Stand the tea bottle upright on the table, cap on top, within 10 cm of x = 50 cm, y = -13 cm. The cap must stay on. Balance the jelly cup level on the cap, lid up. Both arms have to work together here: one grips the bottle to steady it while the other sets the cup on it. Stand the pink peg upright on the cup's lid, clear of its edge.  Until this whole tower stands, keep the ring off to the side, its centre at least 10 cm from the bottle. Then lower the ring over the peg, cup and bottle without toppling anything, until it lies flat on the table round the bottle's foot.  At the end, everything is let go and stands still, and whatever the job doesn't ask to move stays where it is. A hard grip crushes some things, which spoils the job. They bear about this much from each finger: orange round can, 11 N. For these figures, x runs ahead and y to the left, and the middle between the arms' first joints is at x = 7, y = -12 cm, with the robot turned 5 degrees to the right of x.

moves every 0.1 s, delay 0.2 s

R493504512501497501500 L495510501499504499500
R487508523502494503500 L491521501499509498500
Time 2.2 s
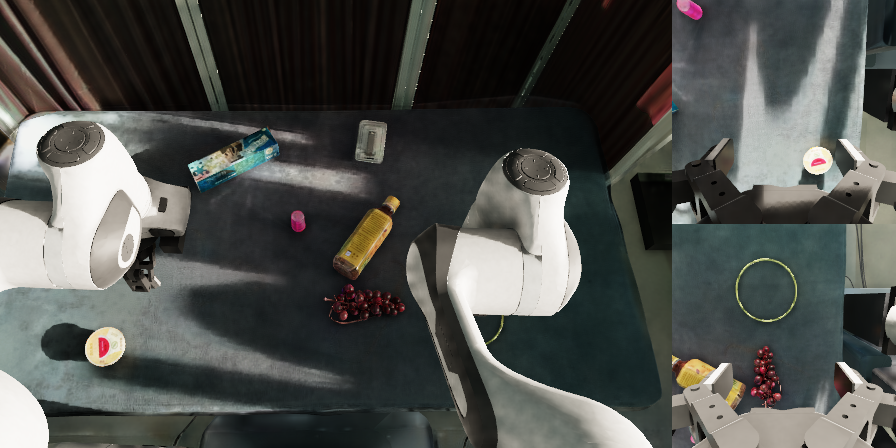C564 R553715327501600498498498400085e549627211 L428712334500600500497500400085e424627216

R479513534502491504500 L486532502499513497500
R474518541499489506500 L483541503499515496500
R471521545497489507500 L481545503498516496500
R477518537496491506500 L486536502498512497500
R478518538496491506500 L485534502498512498500
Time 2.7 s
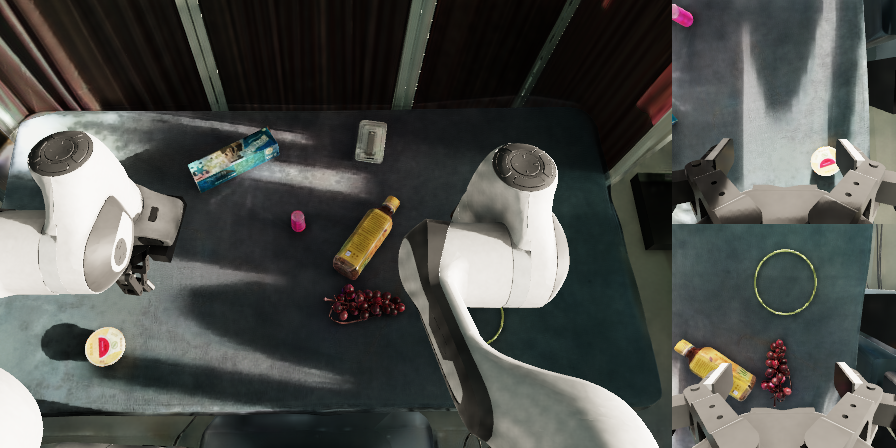C564 R548717336498600503507503400085e550625217 L424720335505600500483501401085e423626218

R477517540496491506500 L484534502498514498500
R474517543497490507500 L481537501499516497500
R478514535497492506500 L485531501499512498500
R478517536497491506500 L481532499498512498500
R477518538497490507500 L478533497498514498500
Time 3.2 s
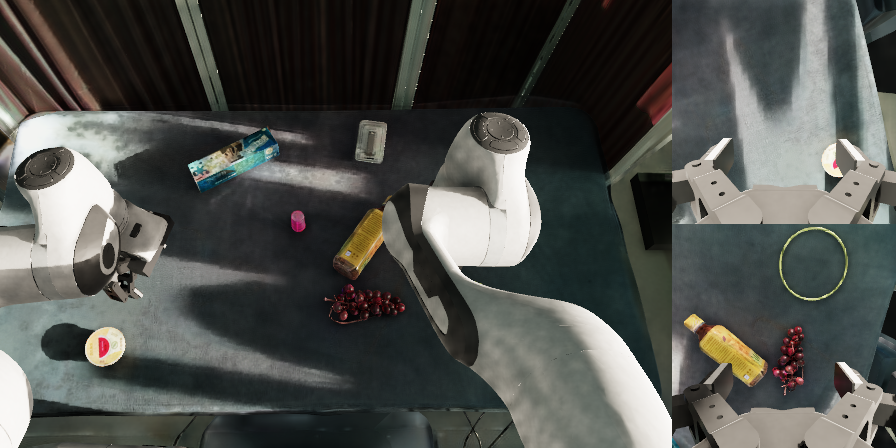C564 R540721348494600500518502402085e551621234 L418731335509600498469501405085e421624225

R475520542497489508500 L473536497498516498500
R480517535497491506500 L478530497498512498500
R480521537496490506500 L475530496498512499500
R479523538496488507500 L472529494498513499500
R476525542496486508500 L467531493498515498500
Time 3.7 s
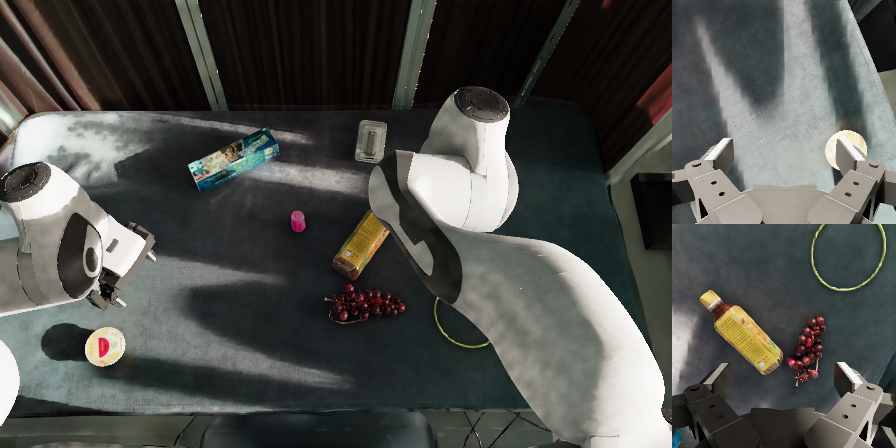C564 R534726359489599497530501404085e550620250 L410740333512599495456501410085e418622232

R481521534497490507500 L474525494498511499500
R483524532496489507500 L470526493498511499500
R485527531495487507500 L466526492497512500500
R484528531495485508500 L461527491497513499500
R486531528494484508500 L456530490497514499500
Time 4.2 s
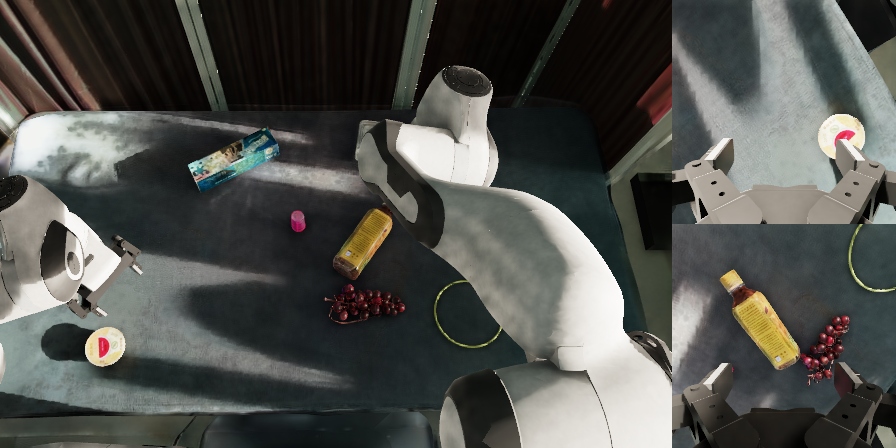C564 R528733370483598493544501410085e548623266 L401748330515599492443501418085e416621239

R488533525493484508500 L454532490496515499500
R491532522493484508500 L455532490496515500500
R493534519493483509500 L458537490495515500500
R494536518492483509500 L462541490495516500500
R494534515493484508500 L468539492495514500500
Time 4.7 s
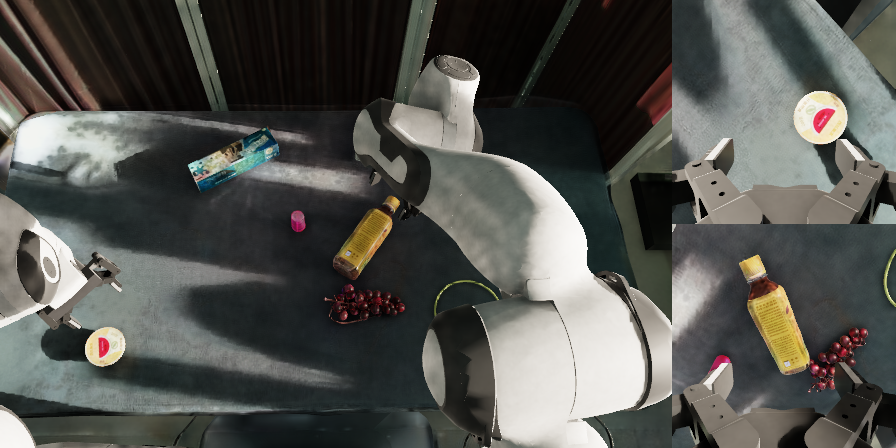C564 R524743378479596484561500421085e546629281 L387757326517598487430502428085e414621250

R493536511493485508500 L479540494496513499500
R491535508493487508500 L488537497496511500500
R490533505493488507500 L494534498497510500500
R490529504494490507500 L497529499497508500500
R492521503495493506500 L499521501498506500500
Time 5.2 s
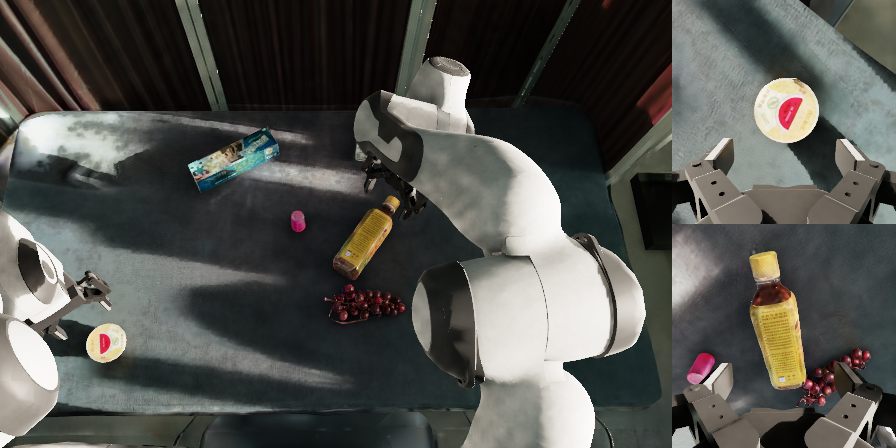C564 R524755381478594473575499434085e546636293 L380770322515597481420501440085e414622265

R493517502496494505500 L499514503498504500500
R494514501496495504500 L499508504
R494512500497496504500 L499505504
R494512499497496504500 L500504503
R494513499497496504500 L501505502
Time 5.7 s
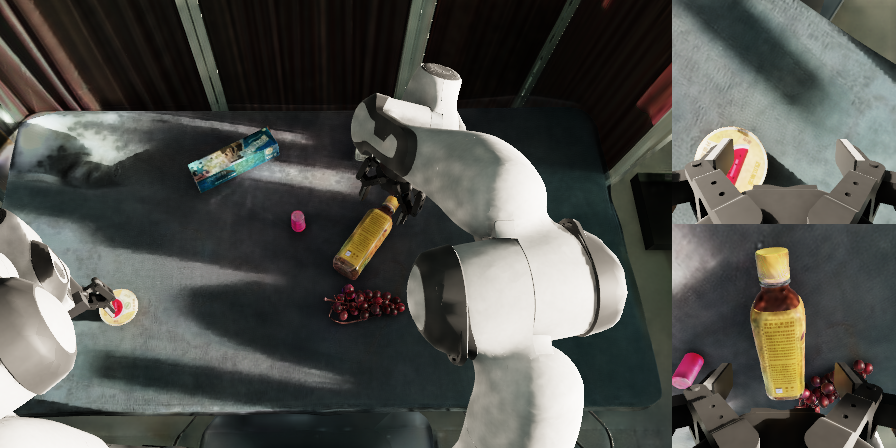C564 R523761381477592468580499440085e546640299 L380774322514597478418500443085e415623272

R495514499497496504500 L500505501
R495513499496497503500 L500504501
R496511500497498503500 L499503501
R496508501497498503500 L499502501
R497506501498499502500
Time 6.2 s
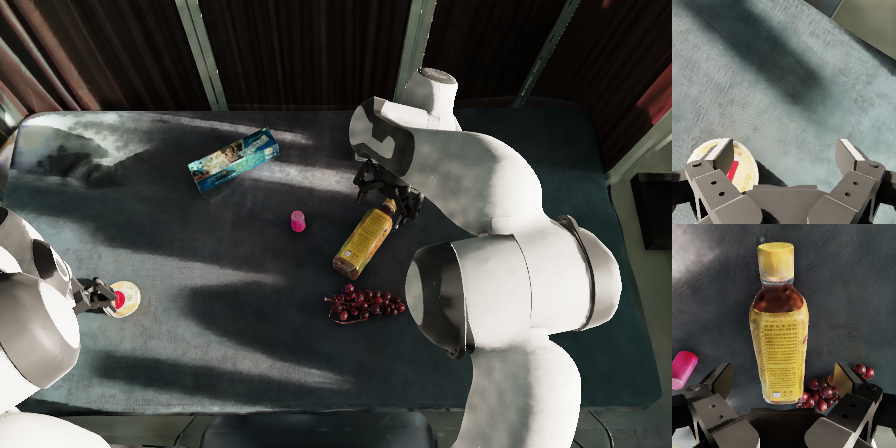C564 R522764380477591466582499443085e545642300 L380775322515596478417500444085e415624274

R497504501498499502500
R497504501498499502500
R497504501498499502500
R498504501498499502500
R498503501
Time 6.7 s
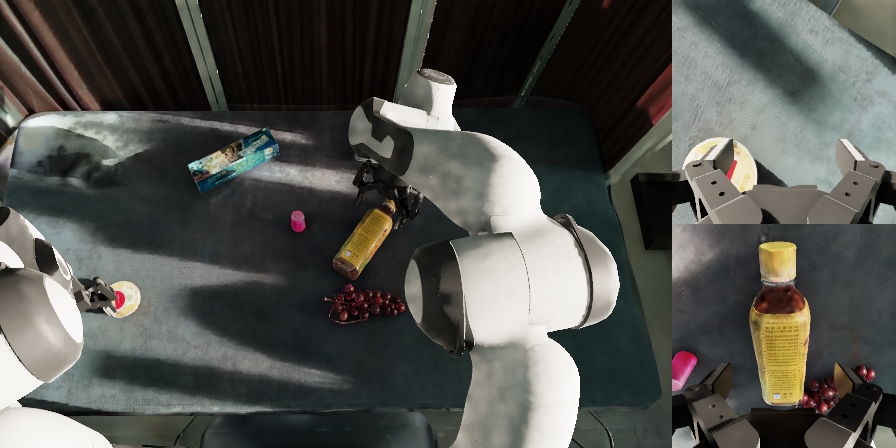C564 R522765380477591465583500444085e545643301 L380775322514596477417499444085e415624275

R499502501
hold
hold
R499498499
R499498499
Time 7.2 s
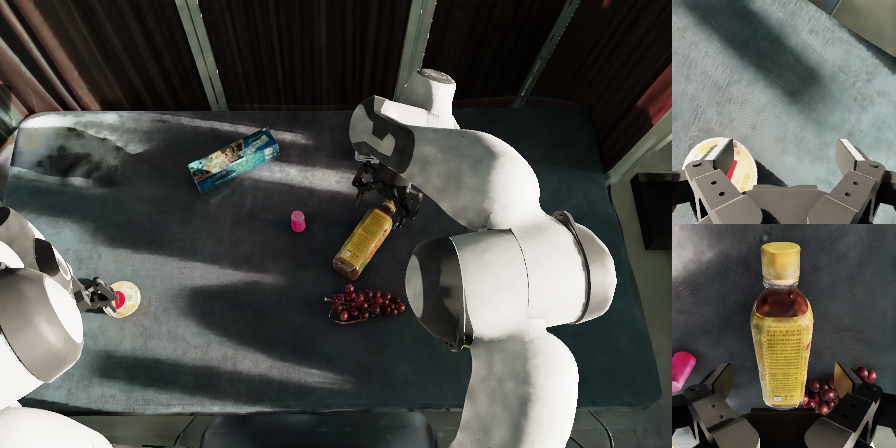C564 R521766380476590464583500444085e546644303 L380775322514596477417499444085e415624275

R499499499
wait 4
L502498512
L505498524
L506499535
L507500541
L504504529497501500500
L503507526496501501500
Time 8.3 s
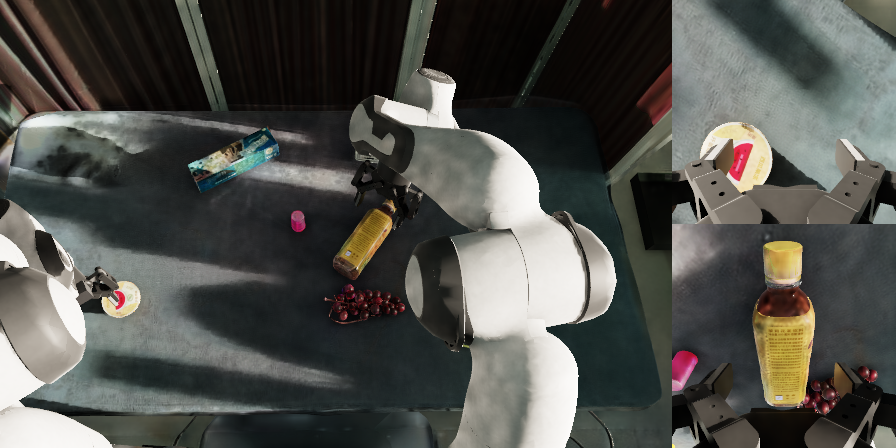C564 R521766380476590464583500444085e546644303 L381773332515597482418502444085e416625277

L502509522495501501500
L502508522495501501500
L502507517495500500500
L502507515496500500500
L502507513496500500500
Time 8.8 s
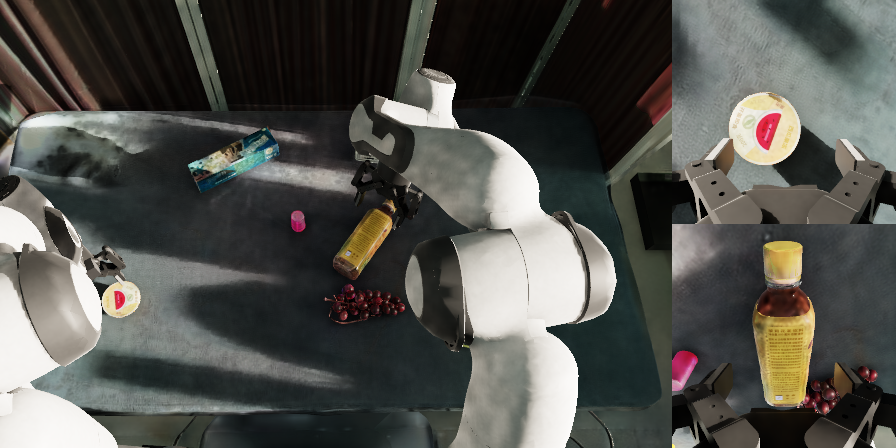C564 R521766381476590464583500444085e546644303 L382773340515597482417502444085e417627282

L502507512496500500500
L502506511496500500500
L502506511496500500500
L502507510496500500500
L502507510496500500500
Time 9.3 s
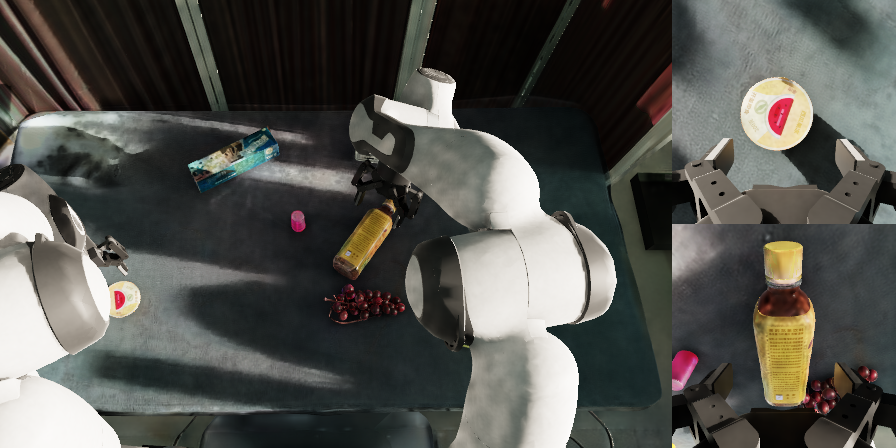C564 R521766381476590464583500444085e546644303 L383773344515597482417502444085e418628285

L502507508496500500500
L502507505496500501500
L501507503496499500500
L501506501496499500500
L501506500496499500500
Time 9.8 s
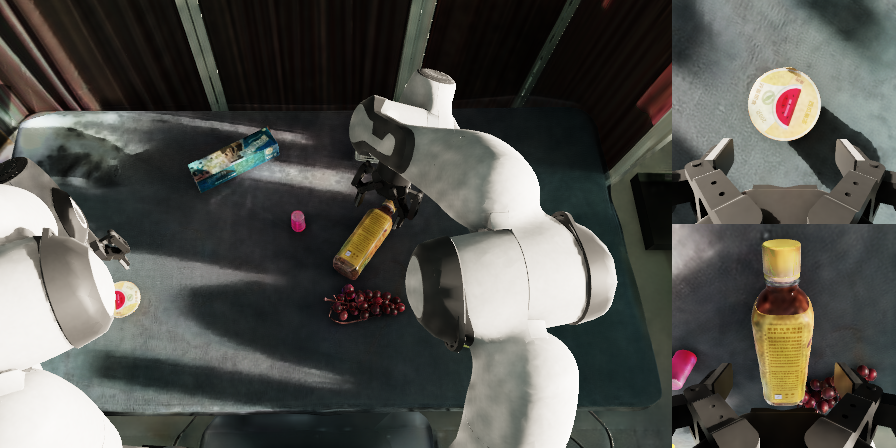C564 R521766380476590464583500444085e546644302 L383773347515597482417502445085e418629287

L501506500496499500500
L501506501496499501500
L500505501497499501500
L501503501
hold
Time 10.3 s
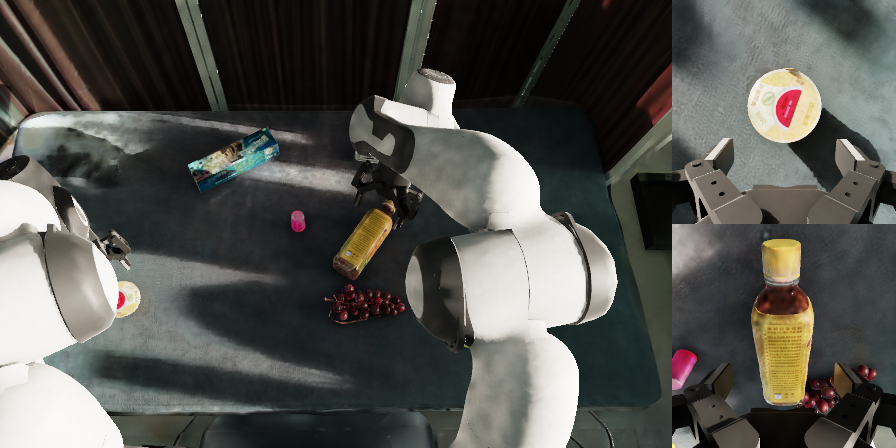C564 R521766380476590464583500444085e546644302 L383775347515597479417501444085e419630289

hold
L500497499
L500497499
L500497499
L500497499
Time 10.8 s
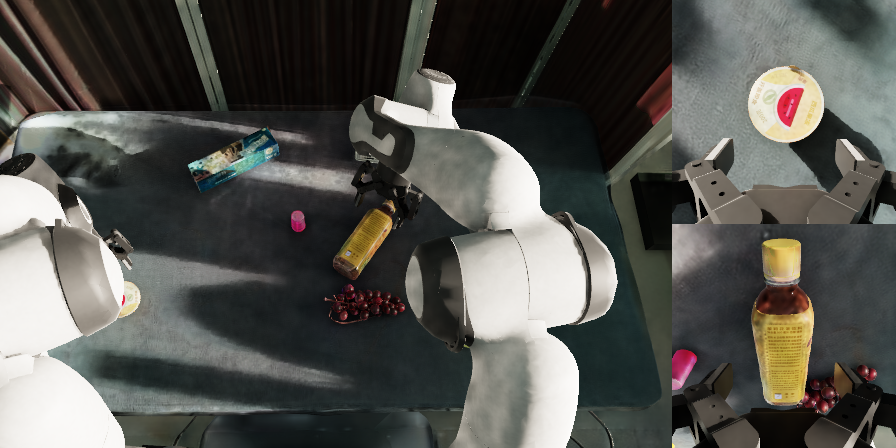C564 R521766380476590464583500444085e546644302 L383776347514596478417499444085e419631291

L500497499
L500497499
L500497499
R499508498 L501504497
R497517496 L502511495
R496525493 L504518493
R494530492 L505524491
R494533493 L506528490
R494532496 L505530489
R495525499 L502525491
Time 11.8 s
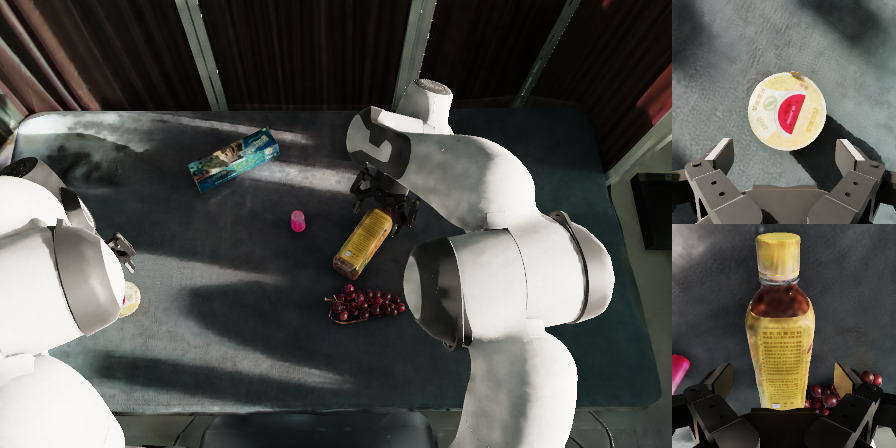C564 R520772377476590464583500444085e545645303 L385778345515596477418499443085e419631291

R495522500 L501520491
R495519501 L501516491
R495518501 L502513492
R495516501 L502512492502502500500
R495513501 L503510492503502500500
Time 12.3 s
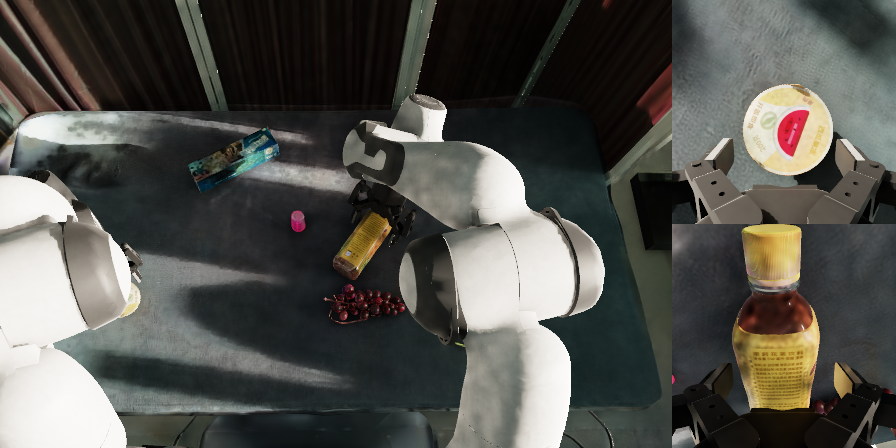C564 R520779376476590464583499444085e544647305 L387783341515596476418498443085e420632293

R495510502 L503509492503502500500
R495507502 L504508491503502500500
R495506503 L504506491
R495506503 L504504494503501499500
R496506503 L503503496503501499500
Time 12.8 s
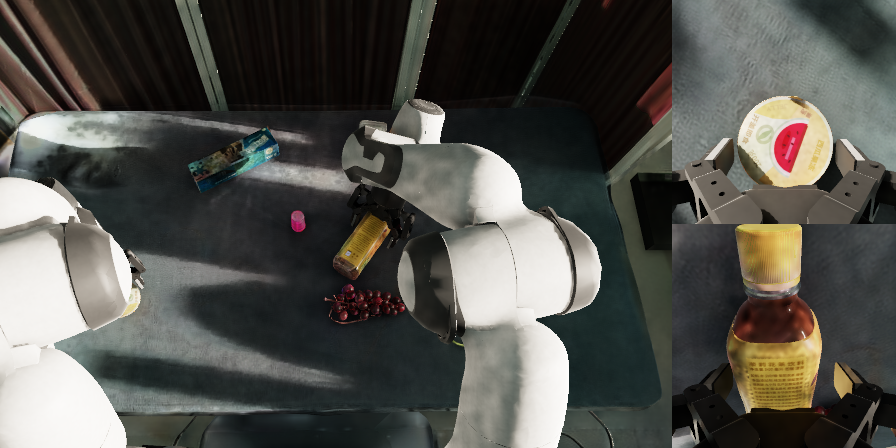C564 R519781375477590464583499444085e544648306 L388785339514596476418498443085e420632293

R496505503 L502502498503501499500
R498504503 L502502499503501499500
R499502504 L502502499503501499500
R500500504 L502502499503501499500
R501499505 L501501498503501499500
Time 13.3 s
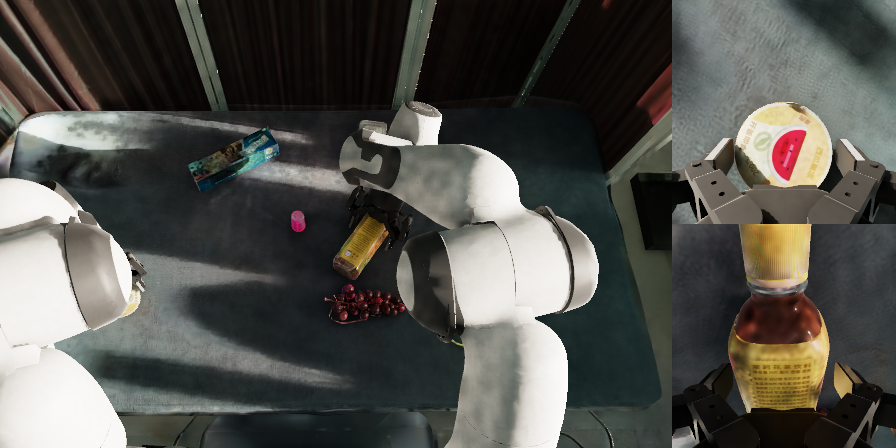C564 R518782375476590464583499444085e544648306 L389785338514596476418498443085e420632293

R501499503 L501500498
hold
hold
hold
R499499498
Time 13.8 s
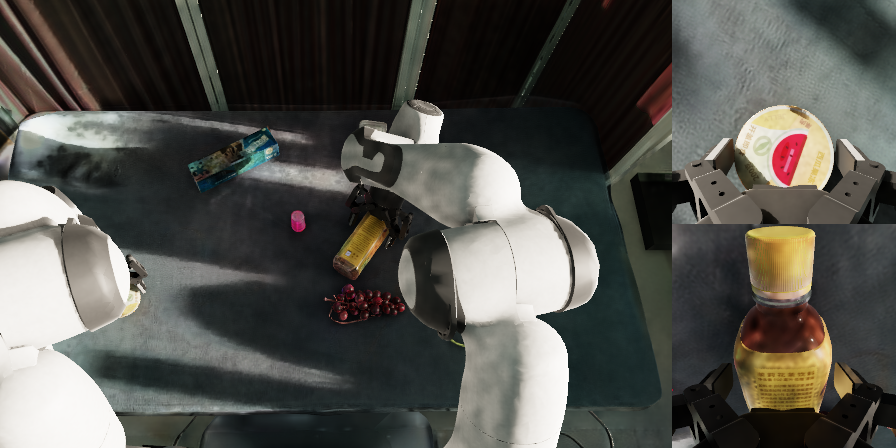C564 R519782377476590465583500444085e545649307 L389786338515596478417500444085e420632293

hold
hold
hold
hold
hold
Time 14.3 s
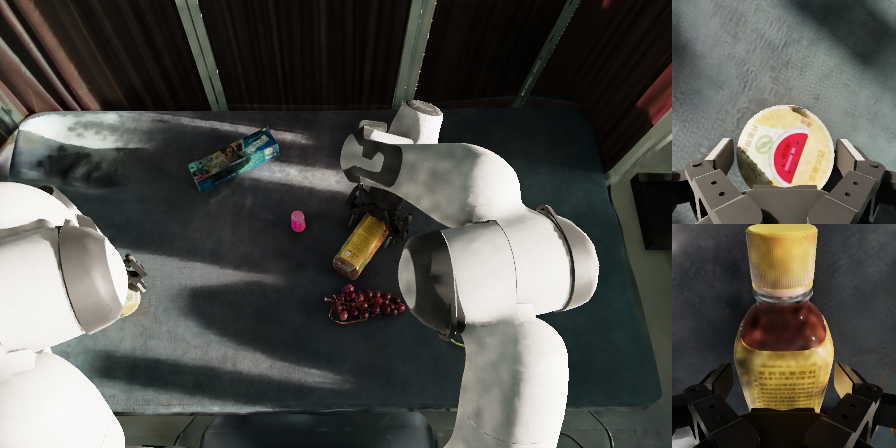C564 R518782376475590464583500444085e545649307 L389785338515597479417500444085e419631292

R501500500500499500460 L499501500499500501491
R501500500500499500460 L499501500499500501491
R501500500500499500460 L499501500499500501492
R501500500500500500473
R501501500500500499483
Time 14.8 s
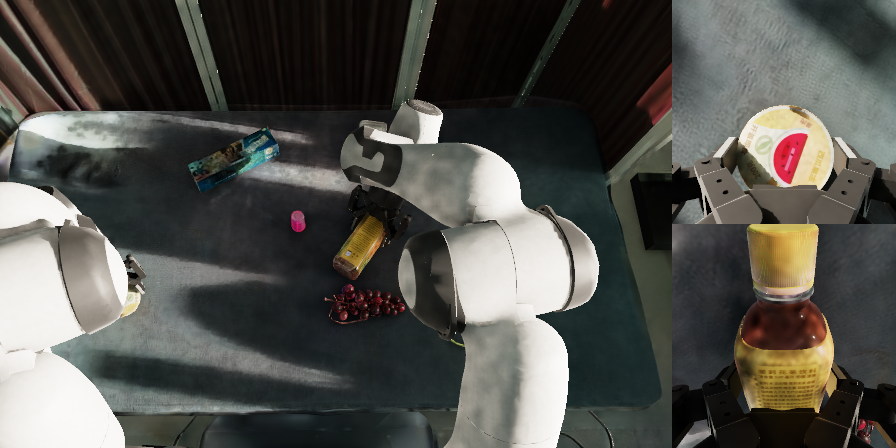C564 R518782376475590464583500445056e545649307 L389785338515597479417500444076e419631292

R501501500500500499485
R501501499500500499486
R501501499500500499486
hold
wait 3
R501493500 L499489500
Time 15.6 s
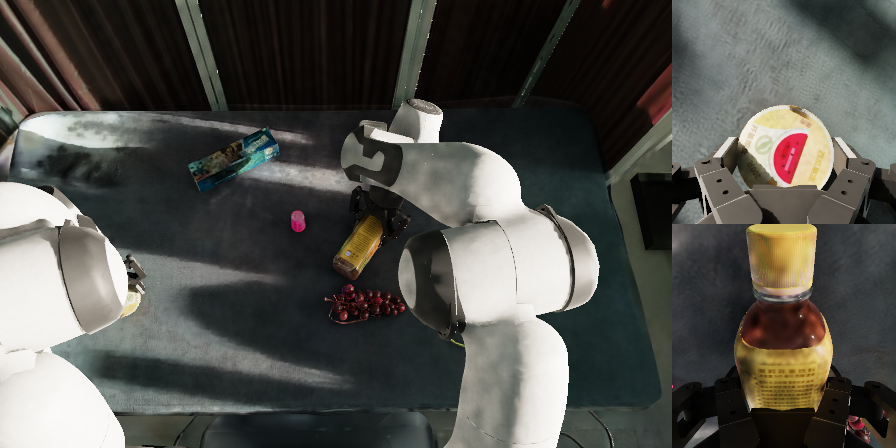C564 R518782376475590464583500445054e545649307 L389785338515597479417500444076e420631292

R501484500 L499477500
R501470500 L500457500
R501456501 L501438501
R501448501 L503431502503499497500
R502444501 L505433501504499496500
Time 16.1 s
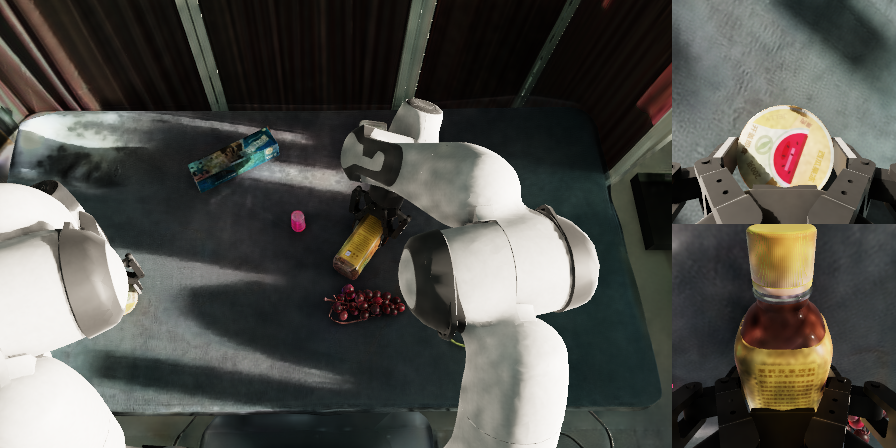C564 R518779376475590463583501445054e545648306 L388777338511596475417495445076e419628286

R502455500 L506452498504499496500
R503467498 L506471496502499497500
R503479497 L505487494
R504485496 L504495494
R504487496 L503497494
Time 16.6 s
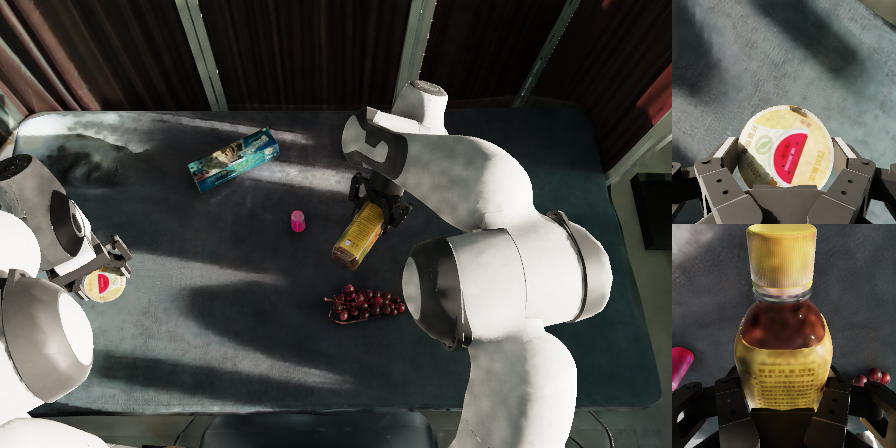C564 R517770378475590464584502445054e545644302 L388764340513597478417498444076e418623274

R504487496 L503496496
R503487497 L502495497
R502488498 L502495498
R501491498 L502495499
R501496498 L501495499
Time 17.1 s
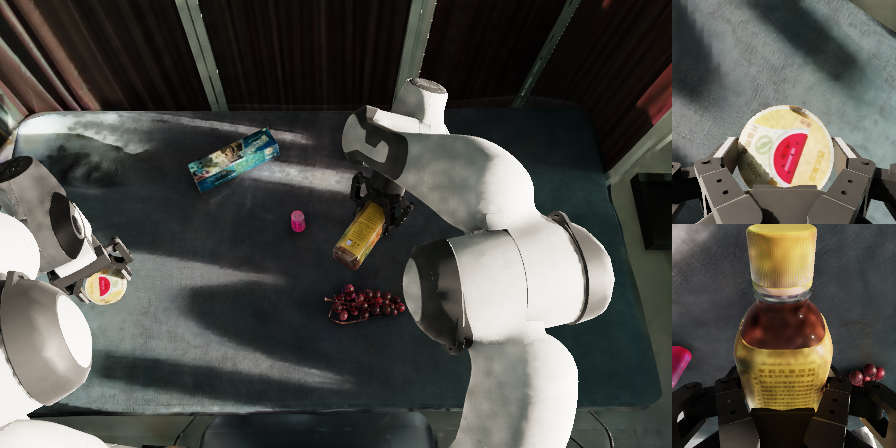C564 R518768377476590463583500445054e545643302 L389764338514596477417498444076e418623273

R501500497 L501497499
R500503497 L500498499
R500504498
R500503500
R500501502 L498501500
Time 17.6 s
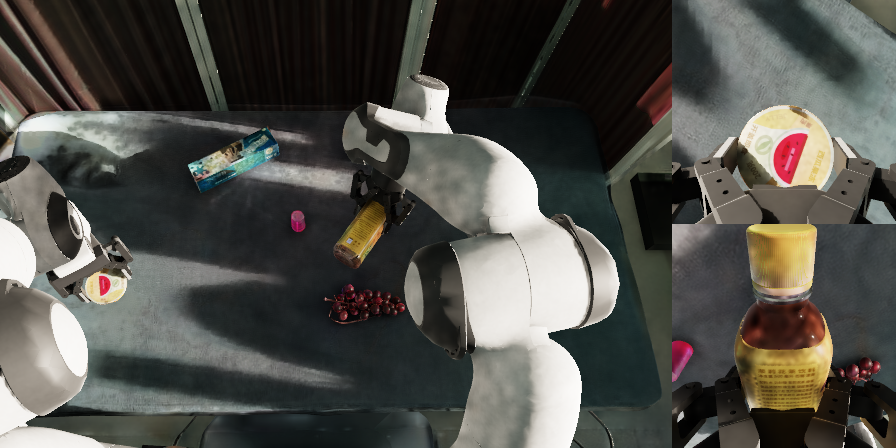C564 R518766376476590463583499444054e545642300 L389762338514596478417500444076e417623271

R500501503 L498501500
R499501503
R499501503
R499500503
R499500502
hold
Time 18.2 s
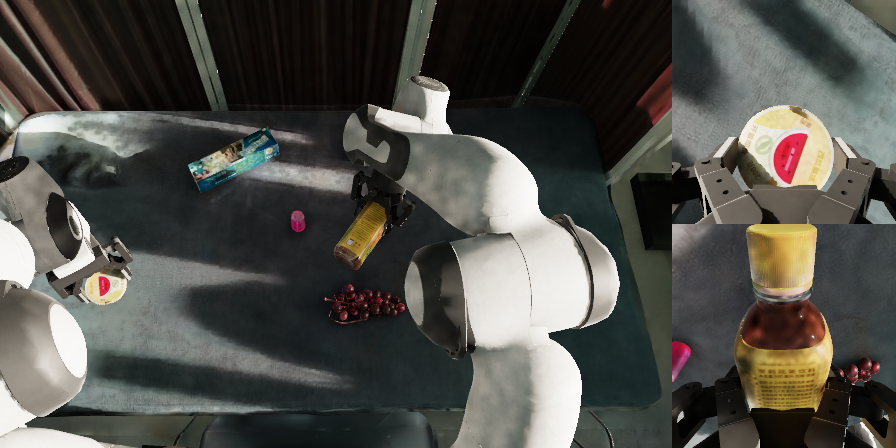C564 R519766376476590463583499444054e545642300 L389763338514596478417499444076e417623271

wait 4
R496499503503496499490 L503496503
R493497504505492497490 L505490504
R489494506509486495490 L508484506
R485491507511482494490 L511479508
R482489507514480494490 L514473510
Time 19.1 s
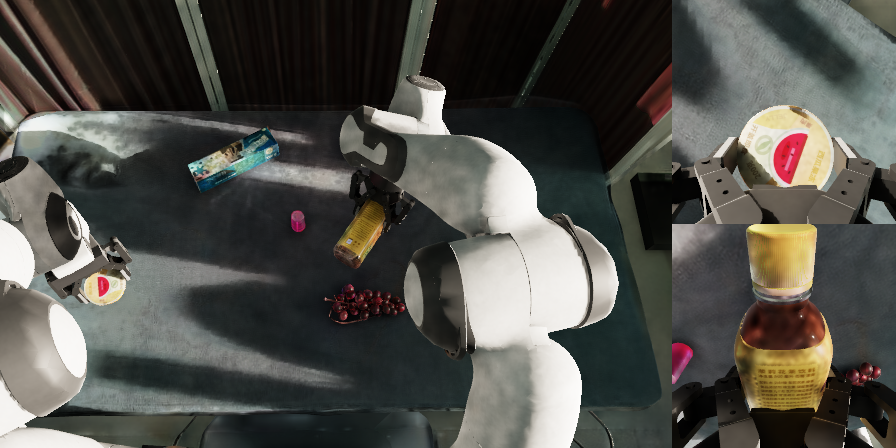C564 R517766378482593467587500451054e544641299 L389761338514596477417498444076e417622269

R482488506515479494490 L517469510
R484488503515478494490 L518465511502501499500
R486488501515478495490 L520464511
R487489500515478496490 L521464512
R488489500516478497490 L522465512
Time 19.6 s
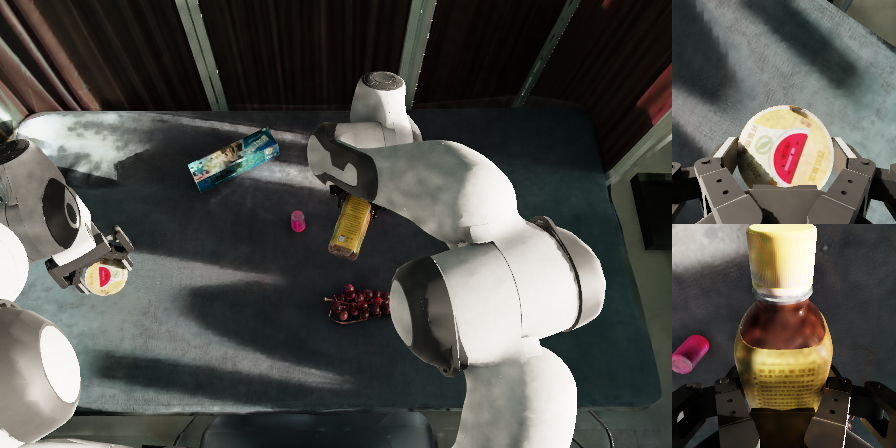C564 R509762383495598483597500475054e540638295 L393752341514596477417499444076e417621264

R488489499516478497490 L523466513
R488489498516478498490 L523467514
R488489497516479499490 L524469515
R488489496517479499490 L525471516
R488488494517478500490 L527474518
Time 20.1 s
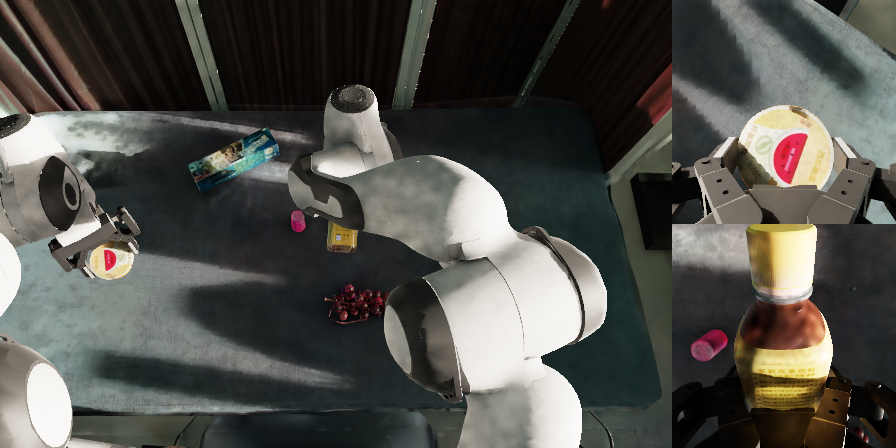C564 R502759386499600503600501502054e538634289 L399740346514597478417499444076e418621259

R488488493517478501490 L529477519
R488488491516478502490 L530479521
R488488491516478503490 L532481522
R489488490516479503490 L534484524
R490489490516479504490 L536488526
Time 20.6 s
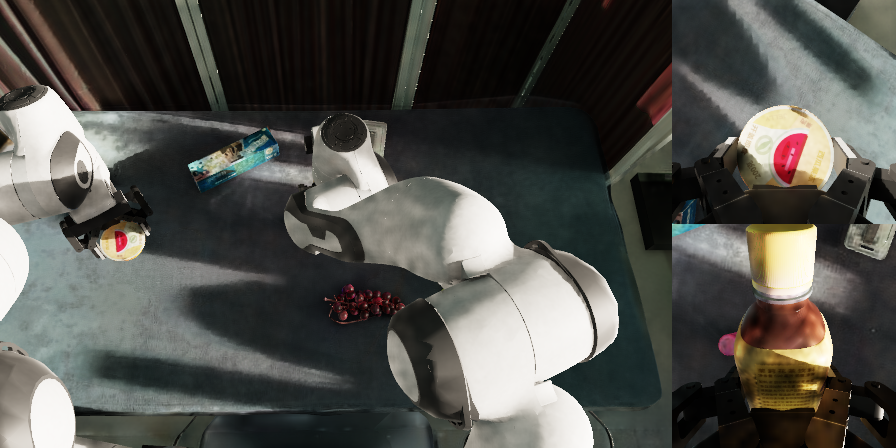C564 R495756385492597523596501529054e539631284 L407733352512597478417498445076e419620258

R491489488516479505490 L536492527
R491489488516480507490 L536495528499500497500
R493490488513483507490 L534498527498500498500
R496491489512485506490 L531500525498500498500
R497492491511487506490 L530501523498500498500
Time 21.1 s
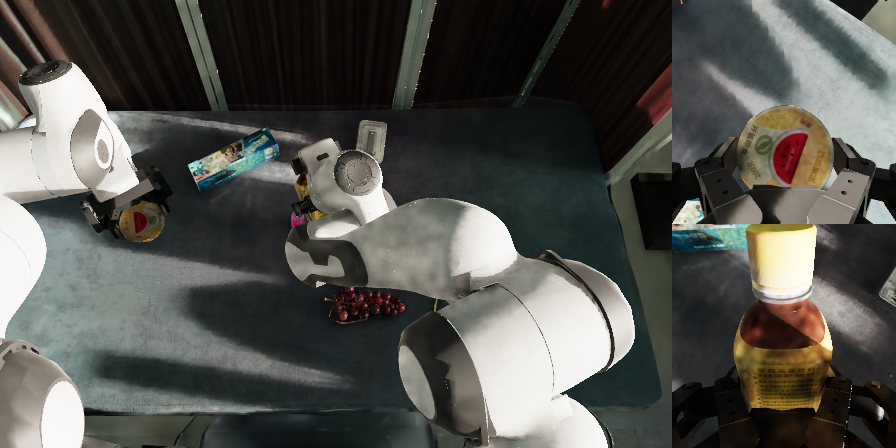C564 R489754382477591536585501552054e542629282 L415729358512597480417499445076e420621261

R497493492510488506490 L530500521498500497500
R495496493510487508490 L531499521498500497500
R492499493511486509490 L533498522499500497500
R488500493511484512490 L537497523
R484500492512482514490 L540497524
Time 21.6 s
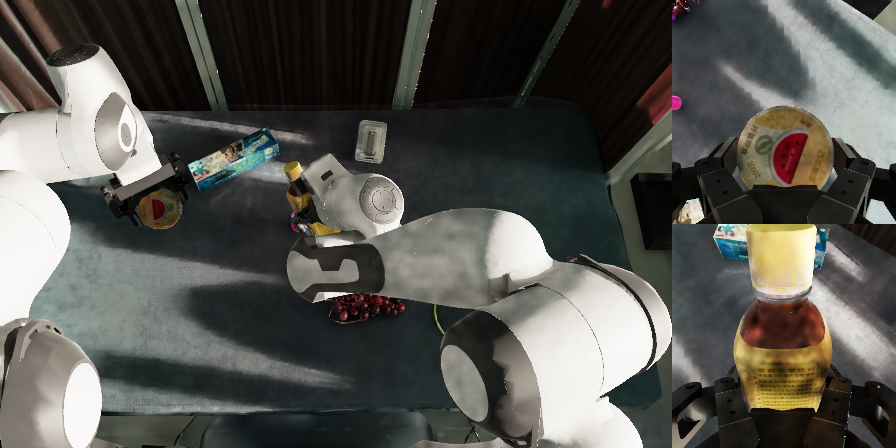C564 R487751377464584540573499568054e553630283 L423728364512597479416498445076e423621266

R481500490511481517490 L542497523
R479498489511481519490 L543498523498500497500
R478498487511481520490 L543498522498500497500
R477496486510480521490 L543498522498500498500
R476496483509480522490 L543498521
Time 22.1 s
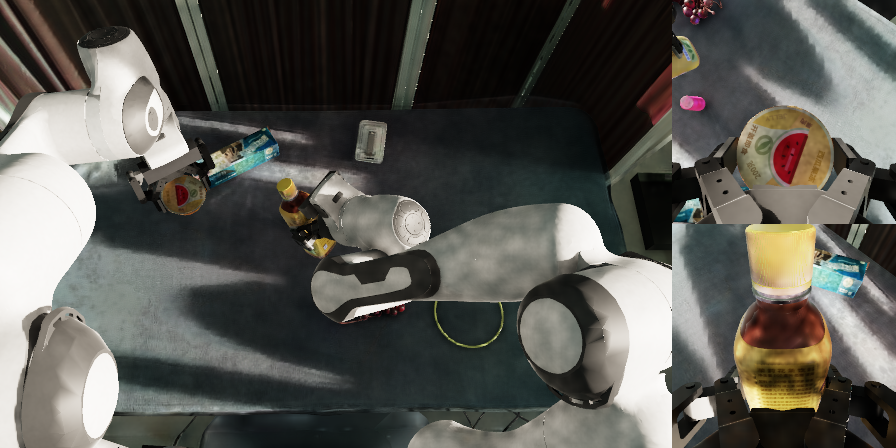C564 R483752371444574538554498584054e574640290 L434725370512597479416499445076e425622270

R475494482508480523490 L544498520
R475496480507480524490 L544498518499500497500
R474498479506480525490 L544499516499500497500
R476504484505484523490 L544500512499500497500
R478510490504488521490 L544502509498500497500
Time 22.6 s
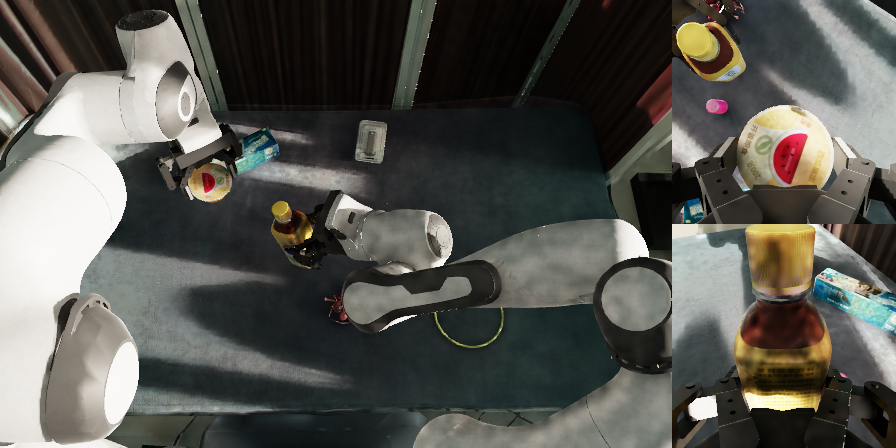C564 R478754362424560524529498596054e597661296 L445724375511597479416498446076e429623275

R482515498502493516490 L543503506498500497500
R485517502501496512490 L541504504498500497500
R486511504501498508490 L533504504498500497500
R488508504501499506490 L527506500498499497500
R488507503500500504490 L523507497499499496500
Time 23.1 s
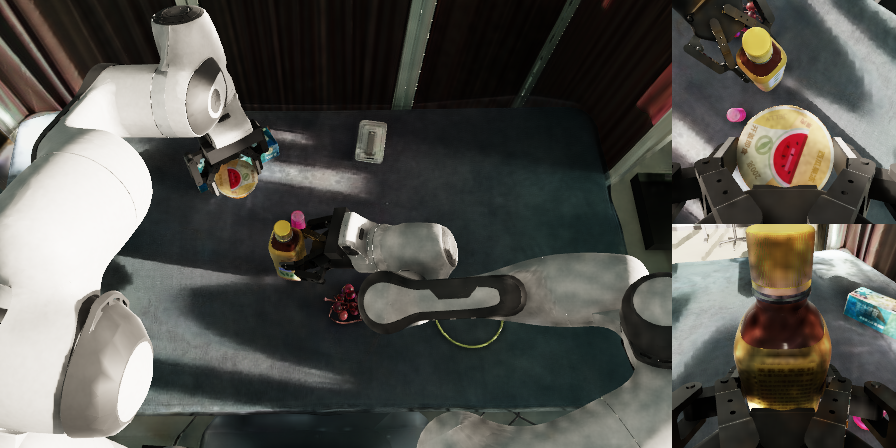C564 R475760358413547517519500598054e611684297 L456724376511597479416498446076e431624277

R488507502500500504490 L521507495499499496500
R488506501500499504490 L519507495499500496500
R488505502501500504490 L519507494499500497500
R488504502501500504490 L519507494500500497500
R488504502501500504490 L519507493500499497500
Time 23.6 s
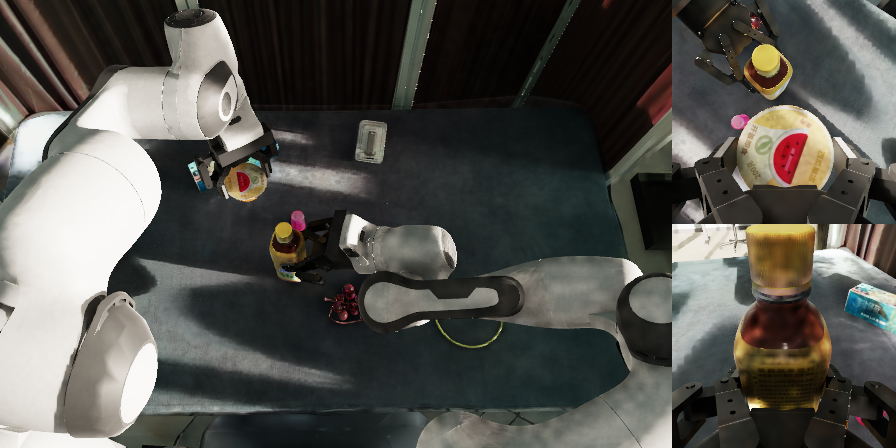C564 R475763359414548517519500598054e611687297 L459725375511597478416497446076e432624277

R488504502501500505490 L519507492500499496500
R488505502500500505490 L518507492501499496500
R488505502500500505490 L517505494501499496500
R488505502500500505490 L516503496502499496500
R488505501500500504490 L515501497502499496500
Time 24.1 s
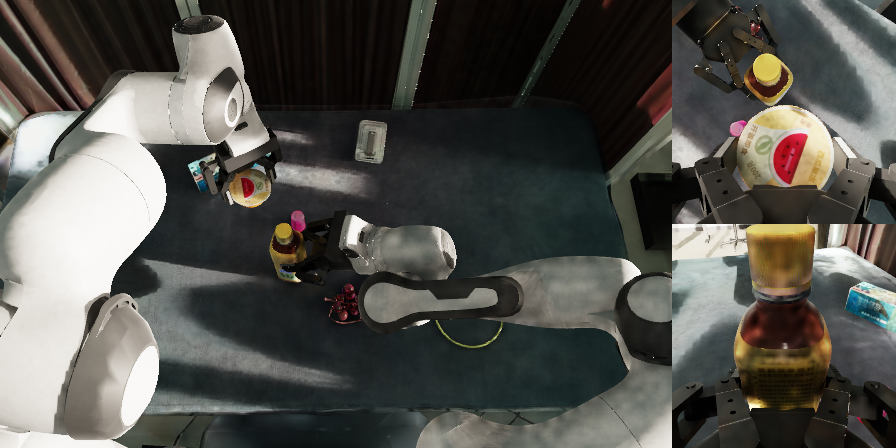C564 R475763359414548517519500598054e611687298 L461727373511597476416496446076e432624277

R488504501501500504490 L514500497502499496500
R488504501501500504490 L514500497501499496500
R488504501501500504490 L514500497501499496500
R489504501500500504490 L511500497501500497500
R491505501500500503490 L507500498
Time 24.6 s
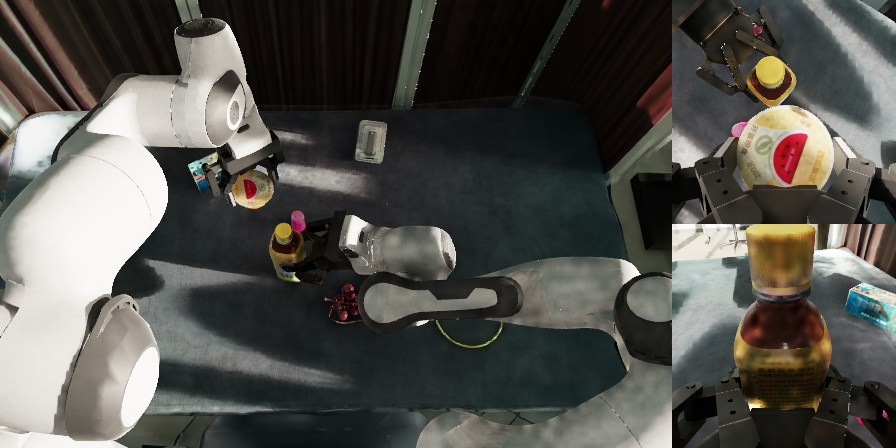C564 R474763359413546517519499598054e611689298 L463727373513597477416498446076e432624277

R494504500 L503500498
R497505499
R499504498
R500504498
R501504498
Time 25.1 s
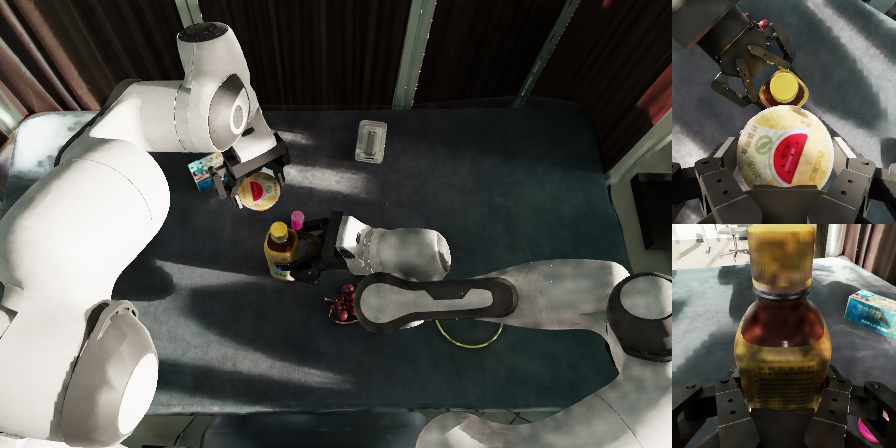C564 R472763360411543518520500598054e610693299 L464727372514597478416499446076e432624276

R501503497
R501503498
R501503498
R501503497
R502503497
R502503497
R502503497
R501503498 L504501494
R500502499 L508502487
R500502499 L512502480
R501502499 L516502474
R501502499 L518501472
R501502499 L517500472
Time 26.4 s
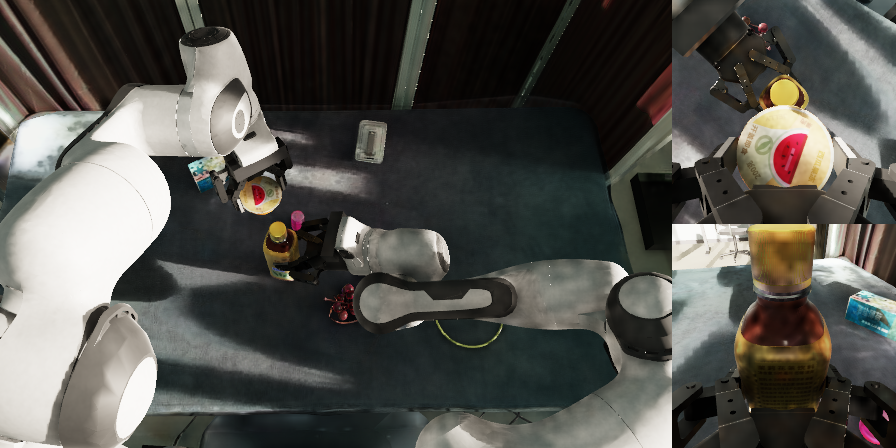C564 R472764360411543518519500598054e610693299 L466728369514596477415499447076e432624274

R501502499 L513499478
R501502499 L511501481
R501502499 L509503485
R501502499 L508504487
R501502499 L507506489
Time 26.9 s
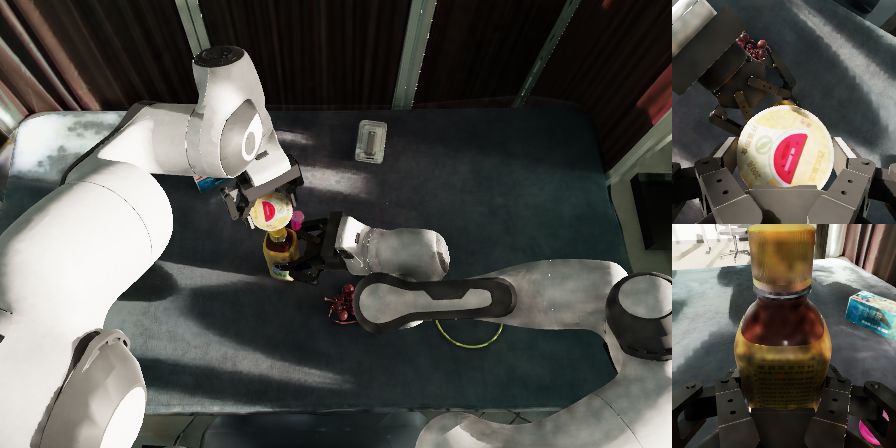C564 R472763360411543518519500598054e610693299 L471729362514596477415500447076e431622270

R501502499 L506507491
R501502499 L506506493
R501502499 L505507495
R501502499 L505507496
R501502499 L505506497
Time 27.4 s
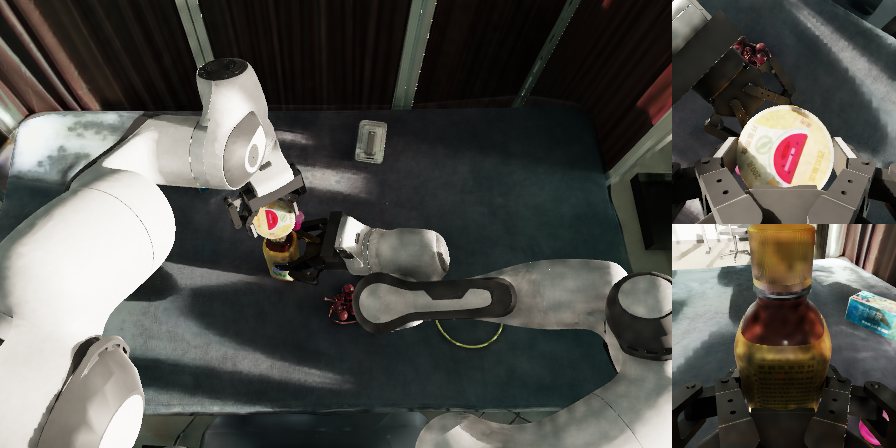C564 R472763360411543518519500598054e610693299 L472732360514596477415500447076e431622269

R501502499 L505504497
R501502499 L505502498
R502502499 L505501498
R502502499 L505501498
R502502499 L505501498
